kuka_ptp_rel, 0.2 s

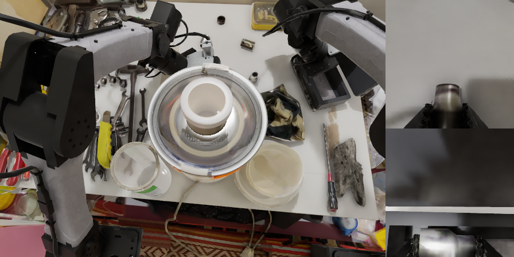R joints 23 146 126 -71 38 96, 483 -215 32, 22 -57 -79, -95 -31 -3, 36. L joints -15 127 88 -38 40 69, 407 87 21, -1 -66 -75, -100 0 2, 22. Camera 86 67 600, 32 7 -94, 9 -100 -4

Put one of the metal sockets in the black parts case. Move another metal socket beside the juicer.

R: PTP_REL {A1 0.05, A2 -0.05, A3 -0.11, A4 0.07, A5 0.00, A6 0.07}
R: GRIP(29.9)
L: GRIP(15.9)
